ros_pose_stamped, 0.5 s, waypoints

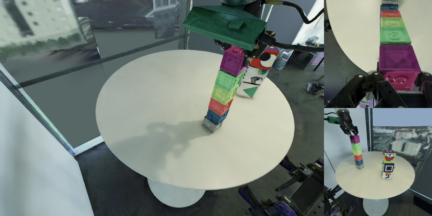R 516 64 306, 6 -40 -92, 99 17 -1, 50. Camera 294 433 518, 59 -35 -72, -53 -85 -2
pose: {position: {x: 0.5162, y: 0.0639, z: 0.3057}, orientation: {x: 0.630, y: 0.749, z: -0.136, w: 0.153}}
gripper: {position: 0.0500}

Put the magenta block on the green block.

pose: {position: {x: 0.5179, y: 0.0628, z: 0.3017}, orientation: {x: 0.634, y: 0.745, z: -0.135, w: 0.157}}
gripper: {position: 0.0876}
